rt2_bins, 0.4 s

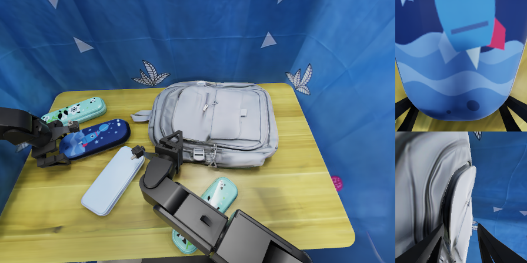R 470 86 76, 92 -29 -26, 25 -7 97, 43. L 458 476 15, 4 -7 -100, -91 -42 0, 99. Base. Camera 217 24 558, 50 1 -87, 1 -100 -1

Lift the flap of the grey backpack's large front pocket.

0 128 128 124 127 129 129 144 128 128 128 128 128 128 0 128 128 128
